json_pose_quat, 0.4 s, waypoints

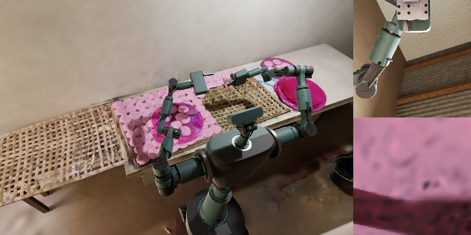R 522 -238 244, 13 94 -30, 31 -33 -89, 65. L 515 -132 311, -14 -99 4, 92 -11 39, 83. Camera -396 481 1182, 61 -23 -76, -36 -93 0
{"right": {"position": [0.522, -0.238, 0.244], "rotation": [0.572, -0.802, -0.089, -0.145], "gripper": 0.065}, "left": {"position": [0.515, -0.132, 0.311], "rotation": [0.573, 0.601, 0.343, -0.440], "gripper": 0.083}}

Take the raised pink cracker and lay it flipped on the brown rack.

{"right": {"position": [0.548, -0.439, 0.072], "rotation": [0.172, -0.981, -0.080, -0.031], "gripper": 0.064}}
